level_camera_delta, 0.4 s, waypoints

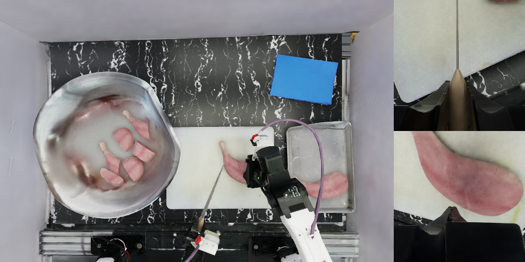R 163 766 -162, -27 96 12, 96 26 7, 0. L 6 737 -316, 29 60 74, 92 5 -40, 20. Camera 852, -1 100 -2, 100 1 0

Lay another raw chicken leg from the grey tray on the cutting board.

R501506499490522504500 L552492542501497494480
